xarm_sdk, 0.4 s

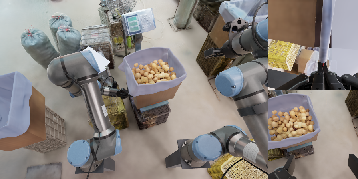R 370 -361 1202, 48 2 -88, 1 -100 -2, 88. L 451 53 694, -16 -98 -11, 15 -14 98, 2. Camera -110 25 1754, 50 0 -87, -4 -100 -3
right.set_servo_cartesian([370.0, -361.3, 1201.8, -178.9, -28.9, 0.0])
right.set_gripper_position(850)
left.set_servo_cartesian([450.7, 52.8, 693.9, 96.7, 9.9, -8.3])
left.set_gripper_position(16)

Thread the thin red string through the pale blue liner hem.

left.set_servo_cartesian([455.2, 52.9, 691.9, 96.6, 10.1, -8.2])
left.set_gripper_position(0)
